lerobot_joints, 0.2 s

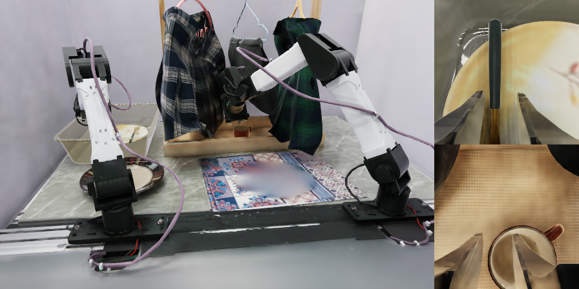R joints 39 128 93 -4 38 17, 497 -20 86, 87 -8 -49, -2 -99 13, 27. L joints 19 132 83 26 18 7, 588 467 61, 93 1 -35, 2 -100 1, 28. Camera -544 151 439, 91 -9 -39, -10 -99 0
{"right_j1.pos": 39.2, "right_j2.pos": 128.3, "right_j3.pos": 93.4, "right_j4.pos": -3.7, "right_j5.pos": 38.4, "right_j6.pos": 17.2, "right_grip.pos": 31, "left_j1.pos": 19.4, "left_j2.pos": 131.9, "left_j3.pos": 83.3, "left_j4.pos": 26.5, "left_j5.pos": 17.8, "left_j6.pos": 6.6, "left_grip.pos": 32}

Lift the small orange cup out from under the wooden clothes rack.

{"right_j1.pos": 39.3, "right_j2.pos": 129.0, "right_j3.pos": 92.8, "right_j4.pos": -2.3, "right_j5.pos": 38.5, "right_j6.pos": 17.3, "right_grip.pos": 30, "left_j1.pos": 19.3, "left_j2.pos": 131.8, "left_j3.pos": 83.2, "left_j4.pos": 26.5, "left_j5.pos": 17.4, "left_j6.pos": 6.6, "left_grip.pos": 33}
